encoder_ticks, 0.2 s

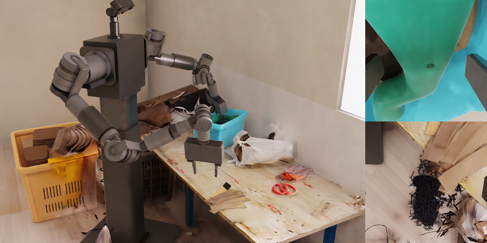R joints 149 -75 -112 -66 47 114 -69, 524 -243 160, -1 26 -97, 100 4 0, 80. L joints 21 47 5 -118 -57 109 57, 385 492 152, 7 50 -86, -74 61 29, 57. Camera 947 -1675 927, -32 88 -34, 94 34 0
3746,1191,769,1299,2579,3347,1259,80,2282,2584,2106,709,1402,3286,2693,57

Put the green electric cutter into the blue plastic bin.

3746,1191,769,1299,2579,3347,1259,80,2215,2626,2023,694,1294,3387,2684,56
